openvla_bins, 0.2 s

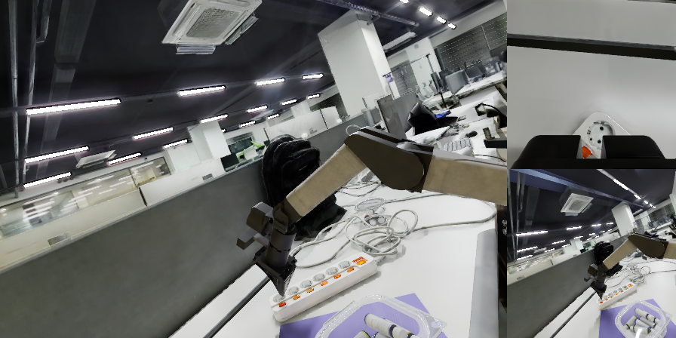R 77 326 677, -18 88 44, 58 -27 77, 0. Camera 429, -38 -93 -5

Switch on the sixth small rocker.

126 133 128 128 127 127 0
